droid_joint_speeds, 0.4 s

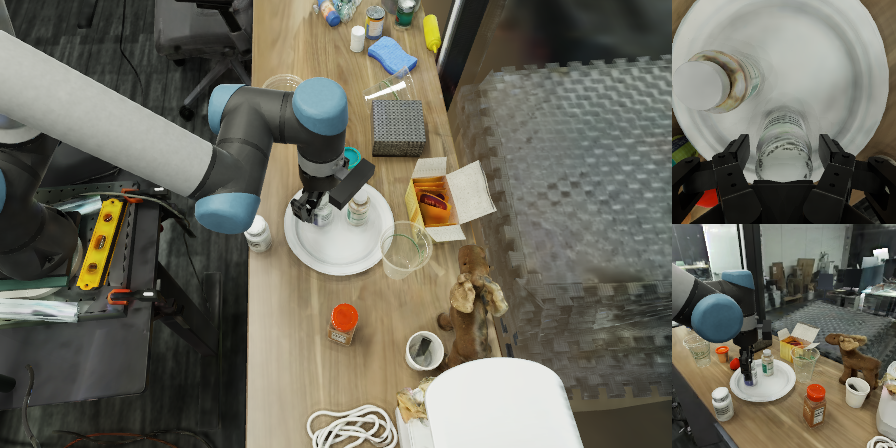R joints -192 -70 110 -130 -90 31, 557 21 57, -1 0 -100, -68 -74 1, 62. Camera 535 -404 827, 6 44 -89, 100 -7 3

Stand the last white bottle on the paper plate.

[0.00, -0.12, -0.08, 0.20, 0.00, 0.00, 0.24]
